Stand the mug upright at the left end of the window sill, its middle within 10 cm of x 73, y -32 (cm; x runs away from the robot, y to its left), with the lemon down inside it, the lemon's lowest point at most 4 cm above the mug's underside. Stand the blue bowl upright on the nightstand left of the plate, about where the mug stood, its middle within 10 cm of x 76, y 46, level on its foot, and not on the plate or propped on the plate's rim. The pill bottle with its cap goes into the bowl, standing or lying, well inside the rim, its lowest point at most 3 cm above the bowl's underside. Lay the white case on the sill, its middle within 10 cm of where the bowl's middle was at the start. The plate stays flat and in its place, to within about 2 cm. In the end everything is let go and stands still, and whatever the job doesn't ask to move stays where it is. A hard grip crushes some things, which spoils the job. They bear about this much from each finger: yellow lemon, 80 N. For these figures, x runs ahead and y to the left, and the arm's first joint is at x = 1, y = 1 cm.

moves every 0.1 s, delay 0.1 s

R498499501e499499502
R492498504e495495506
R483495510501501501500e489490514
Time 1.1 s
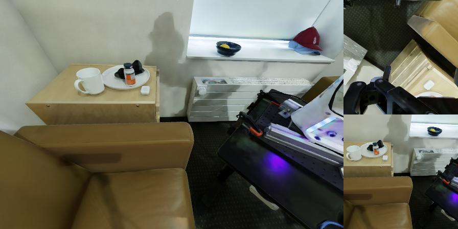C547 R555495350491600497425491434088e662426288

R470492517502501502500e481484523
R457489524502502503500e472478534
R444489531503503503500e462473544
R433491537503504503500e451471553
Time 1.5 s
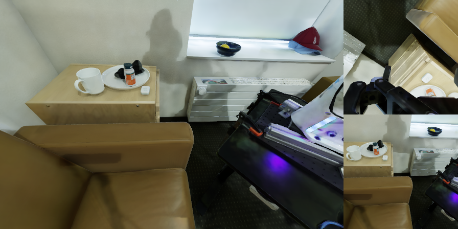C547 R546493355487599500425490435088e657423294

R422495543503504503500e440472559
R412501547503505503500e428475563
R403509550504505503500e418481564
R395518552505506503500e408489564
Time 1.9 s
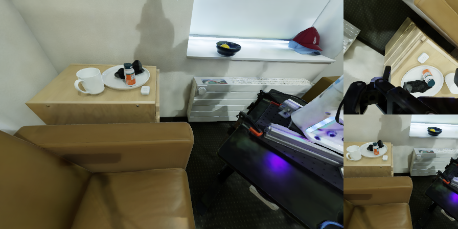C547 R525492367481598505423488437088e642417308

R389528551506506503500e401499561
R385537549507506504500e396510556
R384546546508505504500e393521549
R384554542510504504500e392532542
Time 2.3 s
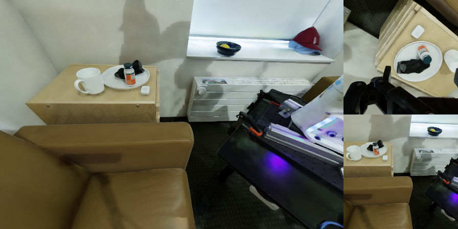C547 R495502380477597512421488440088e617417323

R386561536511503504500e394543534
R390567529512502505500e397552525
R395571521512501505500e403560517
R402573514513499506500e411566510
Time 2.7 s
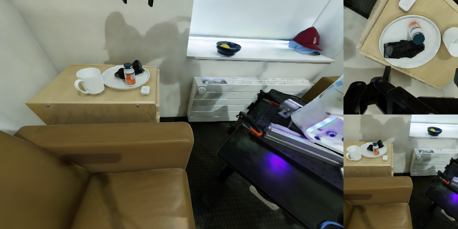C547 R465522388472594521421490440088e590428332

R409573506513498506500e420570503
R418571499513497506500e429571498
R427567494512496506500e439570494
R436561490511495506500e449566492
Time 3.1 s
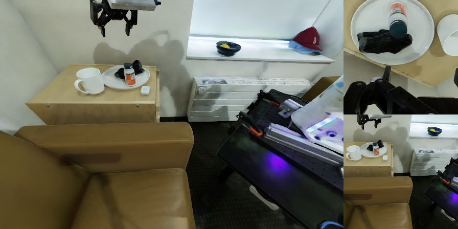C547 R443545386467590530423493436088e570445333

R446553489510495506500e459561491
R455543490509495505500e468552492
R465531493507496504500e477542493
R474518497506497503500e484530495
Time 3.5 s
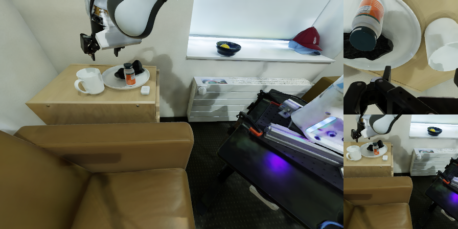C547 R431561380462586533427494431088e559459332

R482507502504499503500e491519497
R488499505504500502500
R492496506503501502500
R495496505503501502500
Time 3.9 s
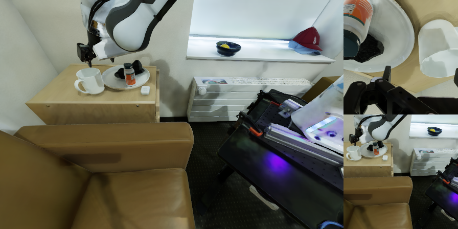C547 R427564380460585534429494430088e557464331

R496497504
R496498503
R497499502
R498500502
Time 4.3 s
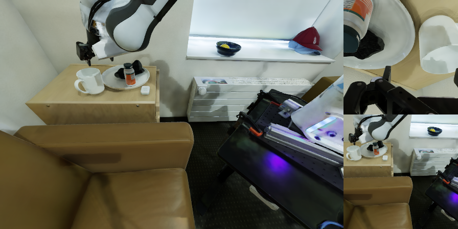C547 R427563381459584536428495431088e556465330

R499500501
hold
hold
hold
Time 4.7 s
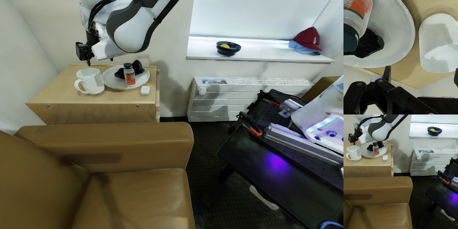C547 R426563381459584537428495431088e556465330

hold
R498503500498500498484
R496507500497499497484
R494511500495499495471
R493514500494499494480
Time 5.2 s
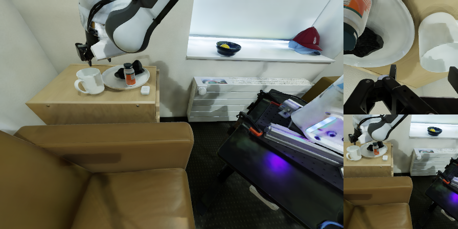C547 R425564381460584536428495431069e556468331

R492515501493499493468
R492515501492499493474
R490518501493499495483
R489520502494498496493
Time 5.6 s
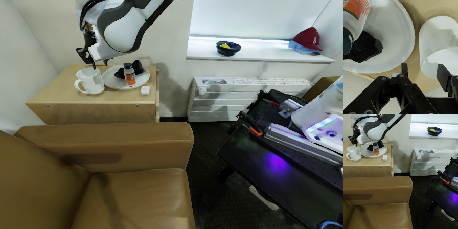C547 R424567382464587533427496431039e554473333

R490522502495498497500
R491520501496498498500
R493517501496499498500
R494513501496499498500
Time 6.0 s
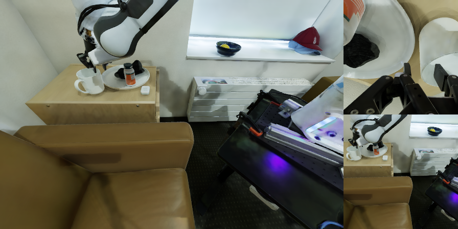C547 R421573383464587533428496431040e553480335

R495511500496499498500
R496510501496499498500
R497510501496499498500
R497510500495499498500
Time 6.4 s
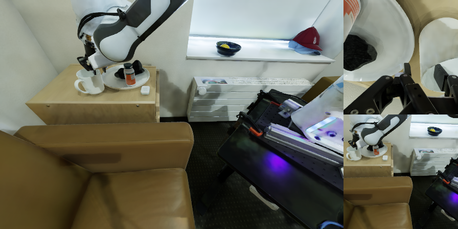C547 R420576384464587533428496431040e552485336

R498507500495499498500
R500505499495498498500
R501503498496498498500
R502501498496499497500
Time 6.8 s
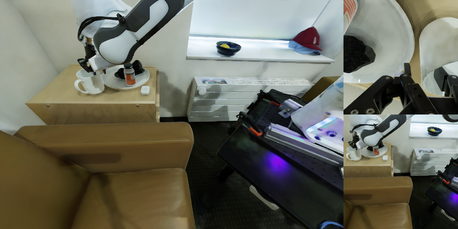C547 R419577385464587533428496431040e552487336

R502501497496499497500
R502501497496499497500
R501501498496499498500
R501501499497499499500
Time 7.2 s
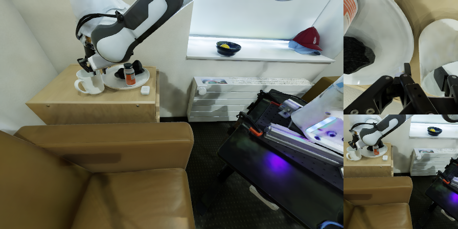C547 R419577384465589531428495431040e552488337

hold
hold
hold
hold
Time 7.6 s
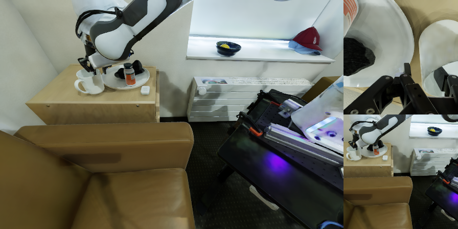C547 R419577384465589529428495431040e552488337

hold
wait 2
R500499500501500500460
R500499500501500500460
R500499500501500500463
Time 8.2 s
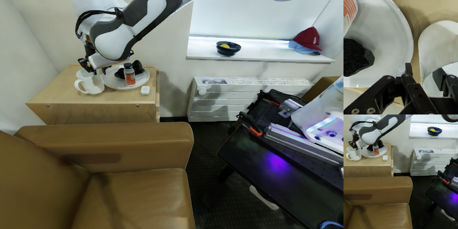C547 R419578384465589529428494431027e552488337

R500499500501500500473
R500499500501500500482
R501500501501500500491
R501500501501500500493
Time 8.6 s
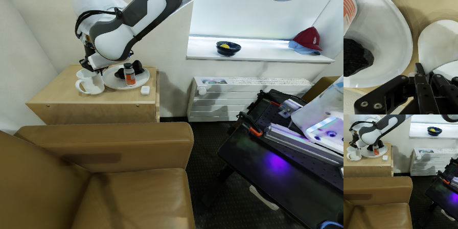C547 R419578384465589529428494430007e552488337

R501500501501500500493
R501500501501500500493
hold
hold
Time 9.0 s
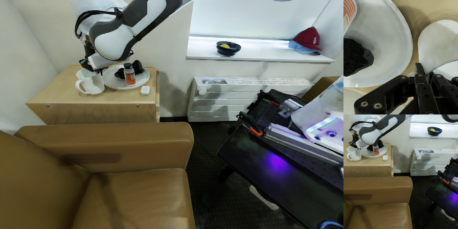C547 R419577384465589529429495430008e552488337

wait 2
R501491501
R501483501
R504462501
R507442500
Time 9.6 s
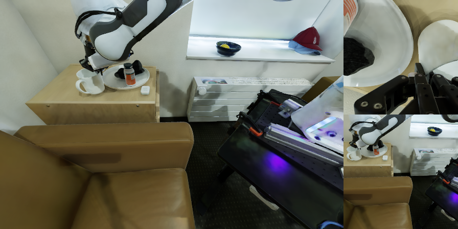C547 R419577384465589530429495430008e552485337

R517424499
R529416497
R529436495
R537441493
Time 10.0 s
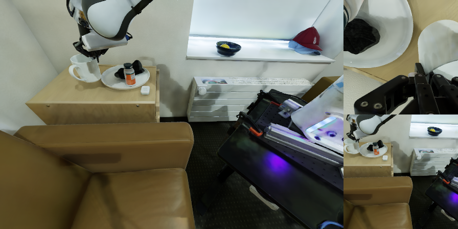C547 R421557386464588530428494431007e555472336

R542446491
R540452491
R535456491
R525468492
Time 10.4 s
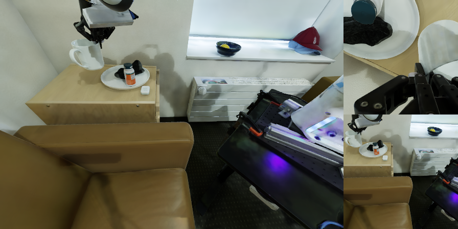C547 R431544386466589530427495432007e562456335

R516479492
R508487493
R503490494
R499490494501497501493
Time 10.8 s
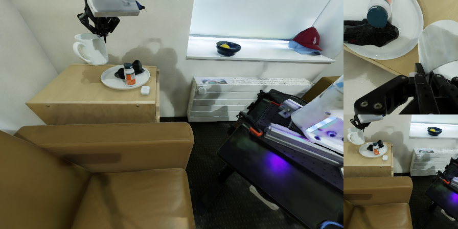C547 R435542385467590529427496432007e565451334

R498490495
R498491497
R499494498
R499498500
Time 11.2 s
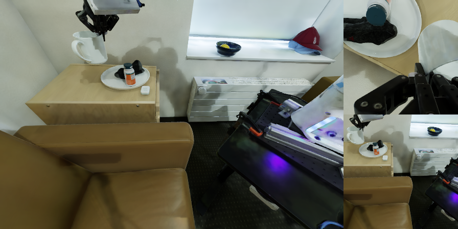C547 R434540384466589530428496430007e566450334

R500501500
R499502500
R499502500
hold
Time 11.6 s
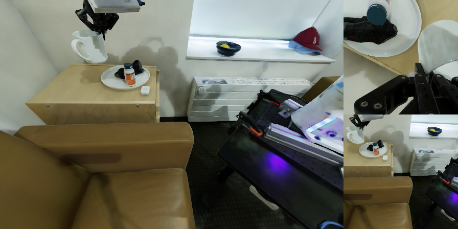C547 R435540384466589530429496430007e566449334

hold
hold
hold
hold
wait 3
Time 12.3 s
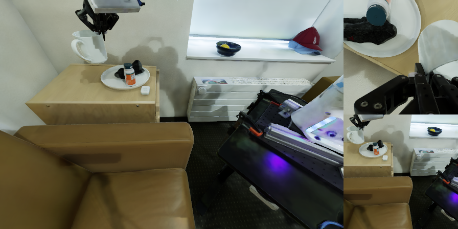C547 R435540384466589529429495430007e566449335

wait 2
R505500512500503501493e502499503
R525500545501509500493e509493512
R558501591502518500493e521484524
R602501636503528499493e536472536
R592499611502524499493e534473528
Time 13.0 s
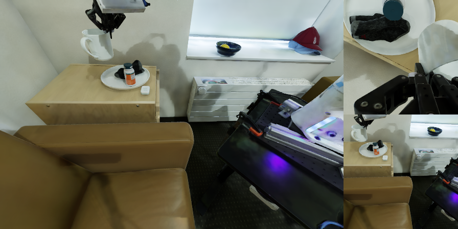C547 R444541403470589535421497439007e569448340

R627498621502529499493e547464529
R592496569501521500493e536470513
R631498581500528500493e549463514
R599498549500521501493e538470506
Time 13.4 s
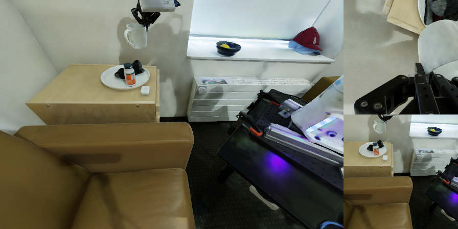C547 R476542438480588544408499460007e580442350

R645500567500529501493e553464508
R610498543499522501493e541471503
R652501548499529502493e555467502
R611499526499522502493e542474497
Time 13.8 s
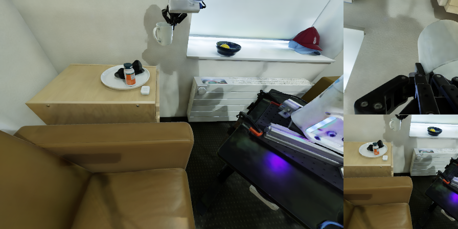C547 R513543459492588548401500484007e591435354

R644502523498528503493e553470494
R602500508498520503493e539476492
R626502503498525504493e547474488
R633503495498527504493e549474484
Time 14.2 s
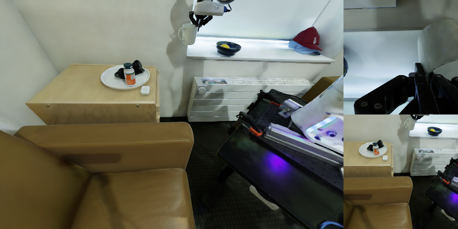C547 R549546468502588547400499506007e603430355

R603502490499521504493e539479484
R593501485499519504493e536481482
R563498482499514504493e526485483
R537496483499510503493e518488485
